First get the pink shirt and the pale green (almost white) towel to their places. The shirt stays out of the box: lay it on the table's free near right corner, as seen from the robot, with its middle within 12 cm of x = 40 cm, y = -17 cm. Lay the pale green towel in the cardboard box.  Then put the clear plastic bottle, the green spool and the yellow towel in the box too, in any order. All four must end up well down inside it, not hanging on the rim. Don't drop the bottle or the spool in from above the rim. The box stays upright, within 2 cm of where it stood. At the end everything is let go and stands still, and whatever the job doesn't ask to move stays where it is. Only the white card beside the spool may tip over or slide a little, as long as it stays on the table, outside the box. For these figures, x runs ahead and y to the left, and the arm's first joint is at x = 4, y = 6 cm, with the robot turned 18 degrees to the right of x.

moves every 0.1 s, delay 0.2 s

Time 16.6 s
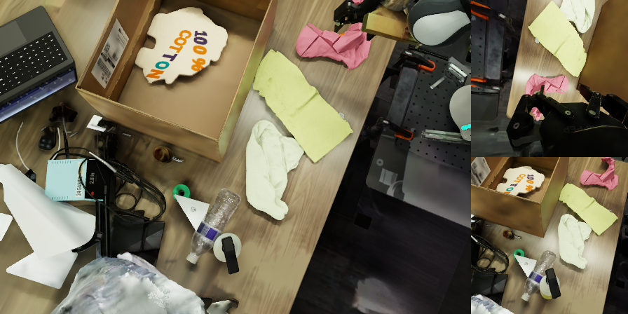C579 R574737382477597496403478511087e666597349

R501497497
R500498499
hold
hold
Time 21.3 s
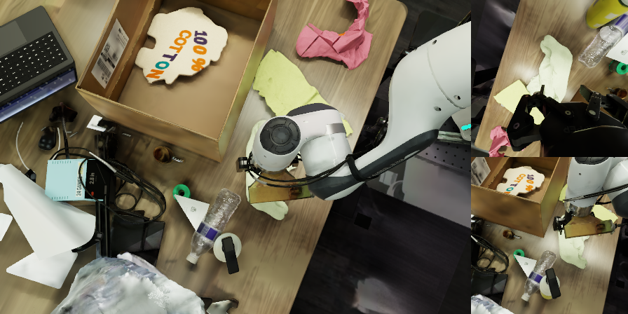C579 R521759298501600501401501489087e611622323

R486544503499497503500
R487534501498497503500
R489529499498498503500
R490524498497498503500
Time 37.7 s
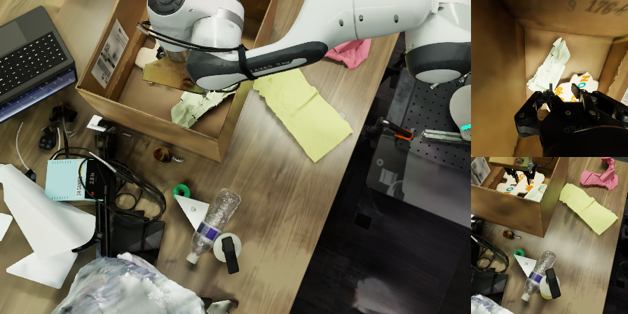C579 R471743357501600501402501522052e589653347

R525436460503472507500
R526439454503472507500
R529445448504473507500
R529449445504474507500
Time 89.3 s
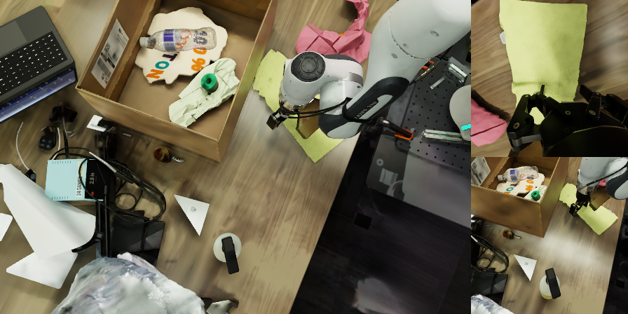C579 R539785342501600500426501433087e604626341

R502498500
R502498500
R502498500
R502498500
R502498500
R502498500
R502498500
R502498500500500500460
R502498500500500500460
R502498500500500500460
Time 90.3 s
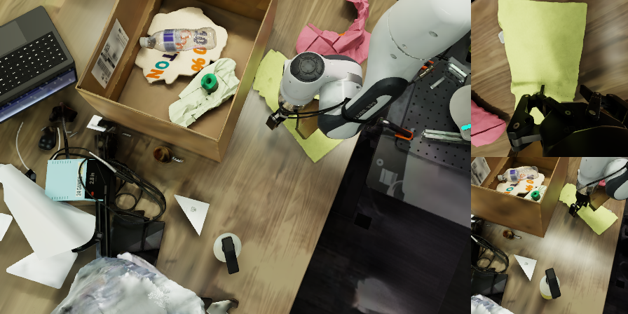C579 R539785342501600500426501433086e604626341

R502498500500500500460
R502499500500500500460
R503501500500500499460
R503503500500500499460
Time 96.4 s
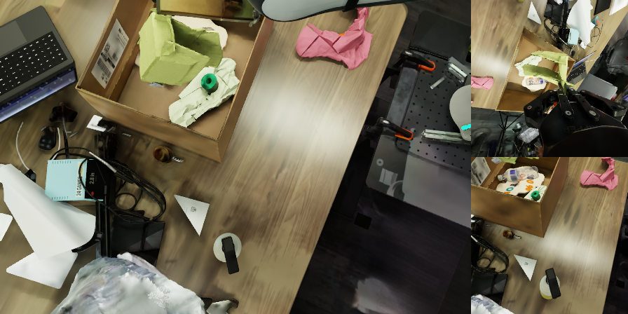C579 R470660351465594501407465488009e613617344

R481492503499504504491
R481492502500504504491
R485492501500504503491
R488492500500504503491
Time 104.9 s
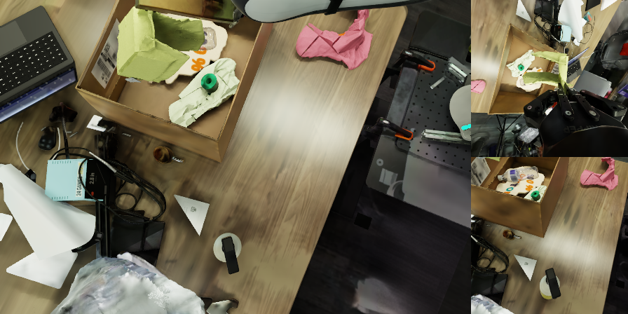C579 R463658352460592502409460492009e607623344

R474606498494515492491e461550501
R473624499494518492491e457564502
R478632500493521491491e458574503
R485640499493524490491e460581504
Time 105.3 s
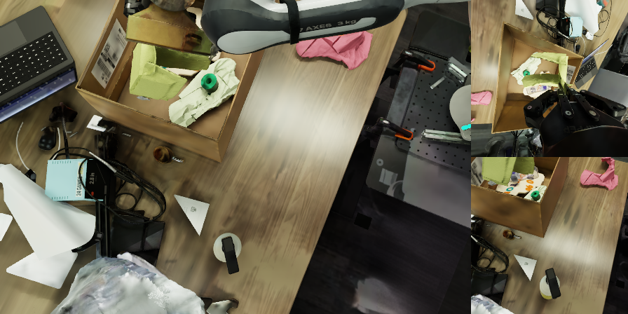C579 R459688351470595502405470506009e600632344

R486603500495518493491e469567503
R489591500496516495491e475563503
R491561500497513497491e483549502
R492533498497509499491e489533502
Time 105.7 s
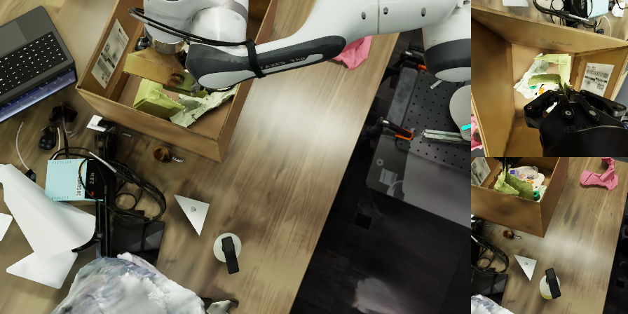C579 R458727352481598501405482525009e591648344

R492515498498506500491
R492504497498504501491
R493501497499503501491
R495503497
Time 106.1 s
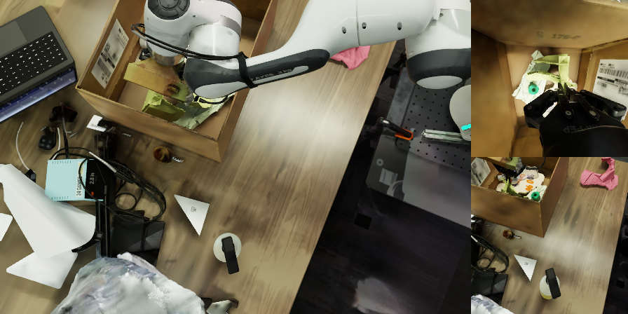C579 R457738352484599501406484531009e588656345

R496505497
R497505497
R498504498
R499502498
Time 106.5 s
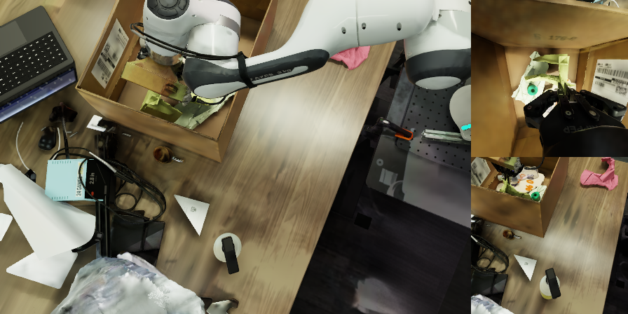C579 R456737352482598501407483533009e587657345

hold
R502499499
R503499499
R503499499
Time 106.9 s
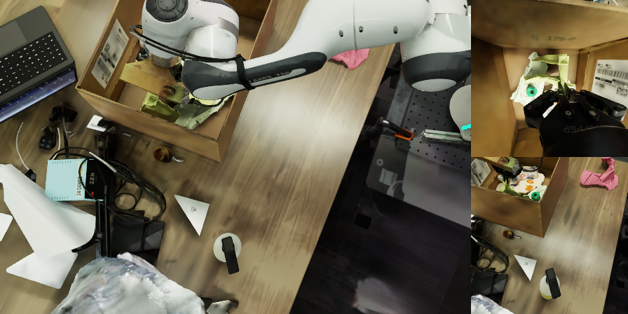C579 R455739351482598501408483534009e587659345

R502499500
R502499500
R502499500
R502499501
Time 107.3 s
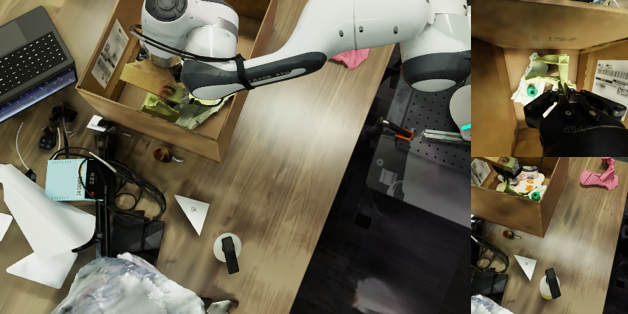C579 R455738351482598501408483534009e587659345

R502499501
R502499501500500499540
R502499501500500499540
R501499500500500500540
R500498500500500500534
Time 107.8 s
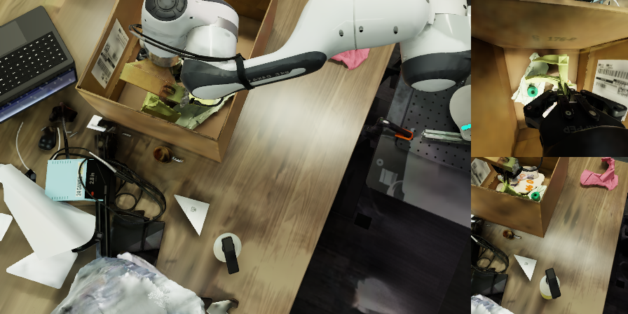C579 R456739351483599501408484535015e587659345

R499498500500500501525
R499498500500500500515
R499498500500499500506
hold
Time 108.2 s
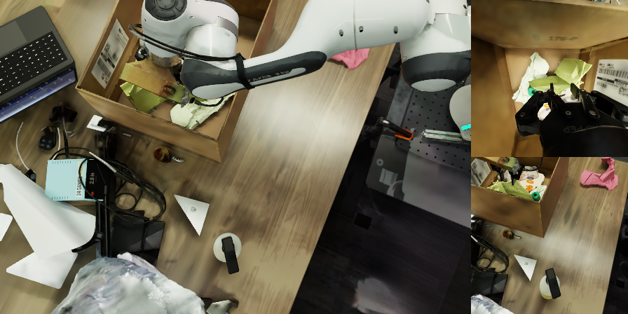C579 R456739351483599501408484535048e587659345

hold
hold
hold
hold
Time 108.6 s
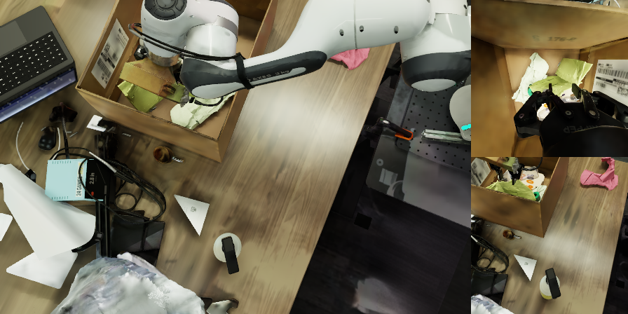C579 R456738351483599501408484535054e587659345

hold
hold
R488503505501500508500
R476505509501500515500
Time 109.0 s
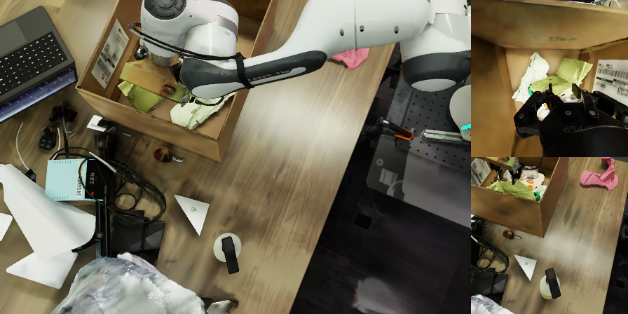C579 R456738351483599501407484534054e587659345

R467506513502501522500
R466507515502501524500
R470500515502500524500
R474493513502500524500
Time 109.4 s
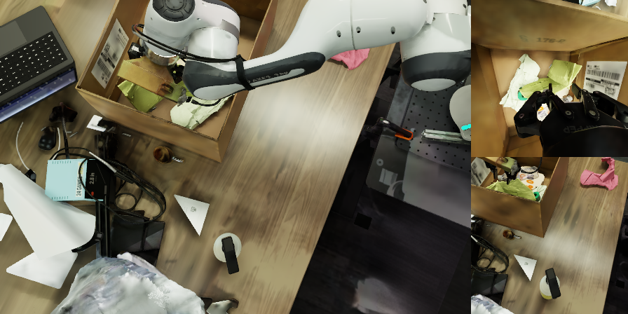C579 R449738353473596501410474534054e587659345

R485471508501500517500
R495452503500500510500
R515438495499500498500
R530431490498499489500
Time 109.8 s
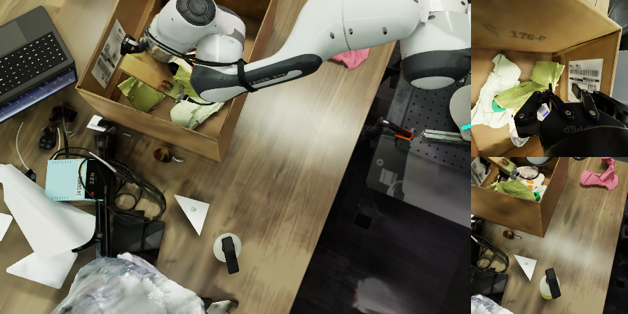C579 R439738357451587504419453533054e587659346

R546435485498499481500
R555440482498499478500
R557445482498500477500
R557449484499500477500
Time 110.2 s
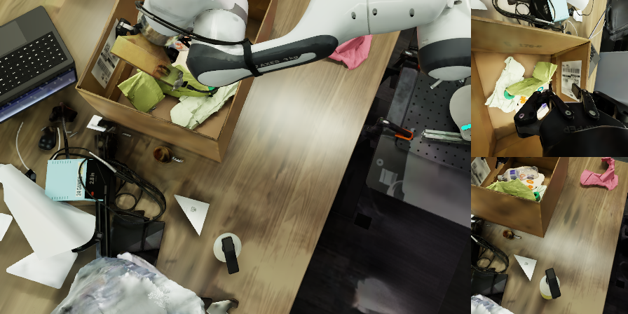C579 R445717356458591502415460534054e591648346

R539467490500501484500
R521483496502502492500
R507498501502502497500
R502507503503502499500
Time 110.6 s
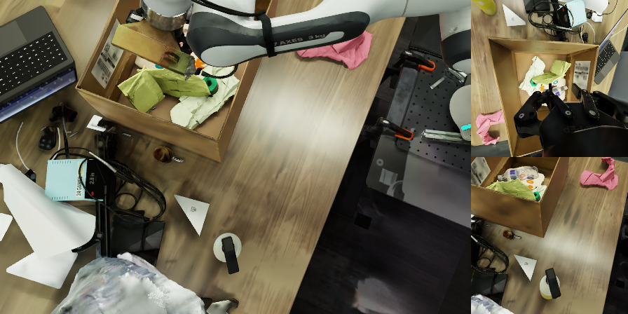C579 R460701351478598498408480533054e595639345

R501507503503503499500
R500506503503503499500
R500504503503502500500
R500502502
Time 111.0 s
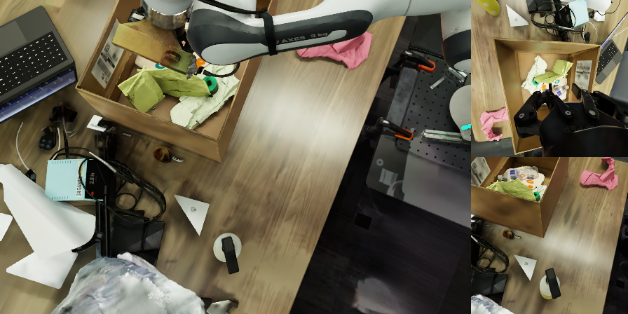C579 R461701351480598498407481533054e595639345

hold
hold
hold
hold
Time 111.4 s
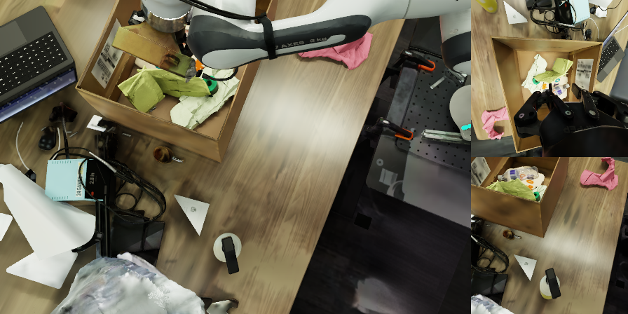C579 R461702351480598501408481534054e595639344

hold
hold
hold
hold
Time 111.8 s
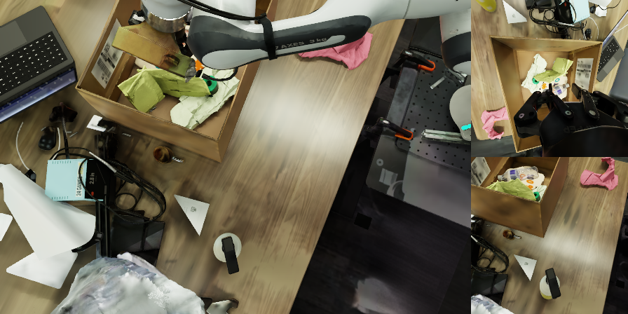C579 R461702351480598501408481534054e595639344

hold
R501498499
R501498499
hold
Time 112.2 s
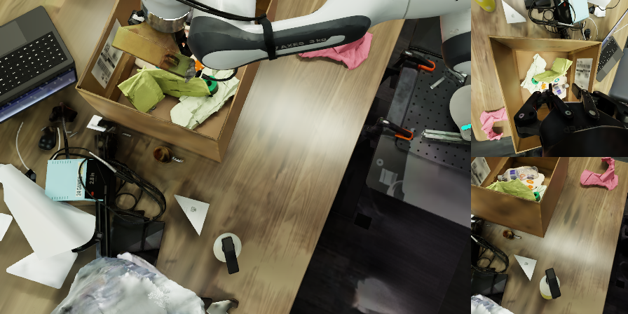C579 R460702351480598501408480534054e595639344

hold
hold
hold
hold
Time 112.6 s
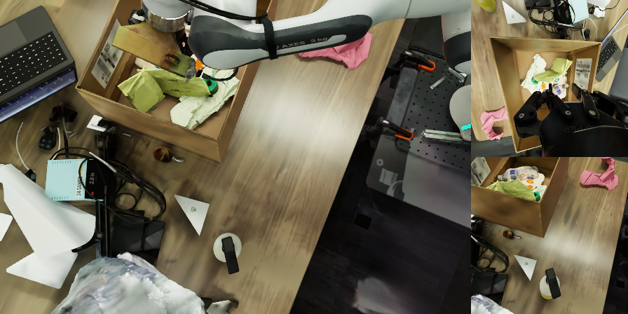C579 R461702351479598501408480534054e595638344

hold
hold
hold
hold
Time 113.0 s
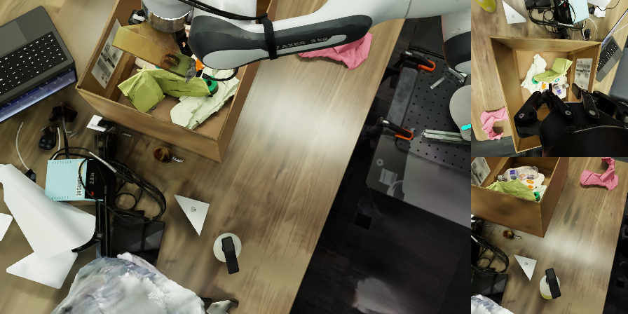C579 R461702351480598501408480534054e595638344

hold
hold
hold
hold
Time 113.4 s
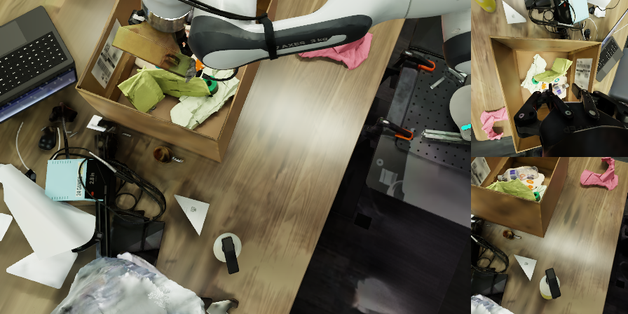C579 R461702351480598501408480534054e595638344

hold
hold
hold
hold
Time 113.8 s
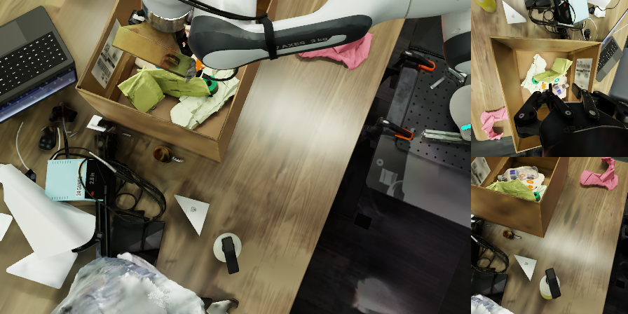C579 R461702351480598501408480534054e595638344

done
